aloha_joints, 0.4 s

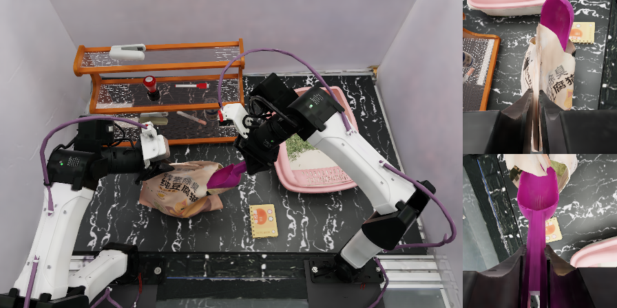R joints 44 93 108 -79 -27 -21, 194 -31 276, -1 57 -82, 95 -25 -19, 20. L joints -8 57 70 -64 53 55, 193 162 278, 27 -84 -47, -96 -21 -18, 7. Camera -166 10 934, 51 1 -86, 0 -100 -1
[-0.136, 0.999, 1.227, -1.112, 0.917, 0.966, 0.08, 0.765, 1.624, 1.877, -1.378, -0.463, -0.366, 0.24]

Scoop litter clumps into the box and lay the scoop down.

[-0.130, 0.998, 1.228, -1.107, 0.939, 0.963, 0.00, 0.781, 1.687, 1.929, -1.395, -0.444, -0.329, 0.00]
